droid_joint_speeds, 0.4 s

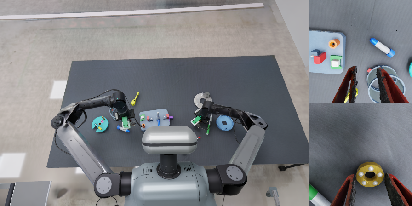R joints 17 134 -70 -23 -80 -60, 392 -274 16, -1 -1 -100, 81 59 -2, 29. L joints -44 135 -55 -9 90 89, 341 217 217, -14 -2 -99, -17 98 0, 23. Camera 23 44 1189, 40 1 -92, -3 -100 -2

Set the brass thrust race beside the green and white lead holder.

[-0.01, 0.00, -0.01, 0.00, 0.01, -0.01, 1.00, 0.00, 0.00, 0.00, 0.00, 0.00, 0.00, 0.75]
